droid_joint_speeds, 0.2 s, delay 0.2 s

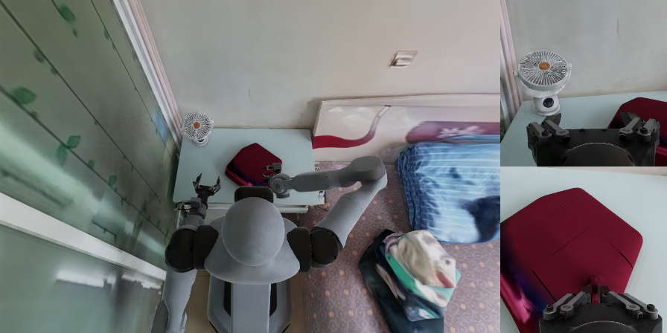R joints -152 -51 86 116 125 3 51, 465 -88 264, 54 11 -84, 19 -98 -1, 10. L joints 100 -78 -34 -130 -11 15 1, 420 213 366, 96 -13 -25, -13 -99 2, 90. Camera -171 6 1540, 48 1 -88, 2 -100 0

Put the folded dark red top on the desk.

[0.07, 0.01, -0.11, 0.03, 0.00, 0.05, -0.05, 1.00, 0.00, 0.00, 0.00, 0.00, 0.00, 0.00, 0.00, 0.00]
